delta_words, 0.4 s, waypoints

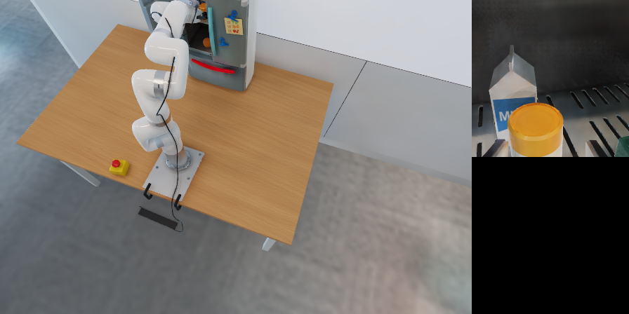R -169 826 1205, 53 48 69, 79 0 -61, 57. Camera 1257, 0 89 45, 100 1 0

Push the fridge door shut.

R left 14 up 8 near 71 cw 4 open 1
